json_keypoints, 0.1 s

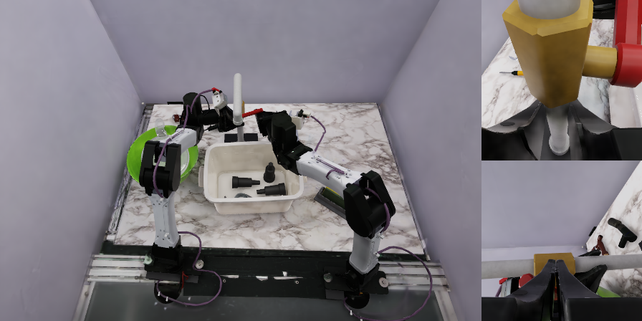R 479 47 270, 96 26 -14, -9 -17 -98, 0. L 499 116 201, 26 -97 -4, -97 -26 0, 25. Camera -162 30 974, 53 8 -85, 10 -99 -3
{"right": {"points": [364.4, 16.3, 286.9, 480.1, 49.1, 280.2, 478.2, 45.7, 260.6]}, "left": {"points": [468.2, 232.2, 205.7, 477.6, 110.6, 200.8, 521.0, 122.2, 200.9]}}

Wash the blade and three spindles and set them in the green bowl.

{"right": {"points": [356.4, 22.2, 329.3, 467.0, 67.5, 343.5, 468.4, 65.9, 323.6]}, "left": {"points": [464.8, 233.4, 206.4, 488.3, 115.4, 201.0, 507.5, 120.9, 201.0]}}
